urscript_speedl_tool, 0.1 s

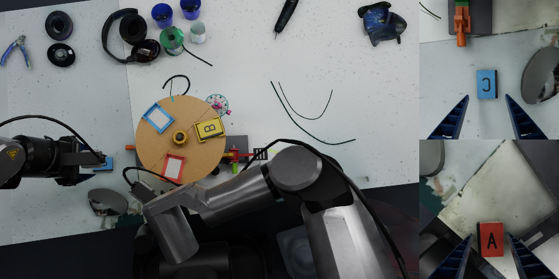R -108 845 -46, -14 99 9, 56 0 83, 55. L -329 807 69, 33 94 2, 6 1 -100, 57. Camera 859, 0 99 17, 100 0 0

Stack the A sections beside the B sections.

speedl(in_tool([0.000, 0.000, 0.000, 0.00, 0.00, 0.00]), a=5) # right
rq_move(124) # right
speedl(in_tool([0.000, 0.000, 0.000, 0.00, 0.00, 0.00]), a=5) # left
rq_move(111) # left
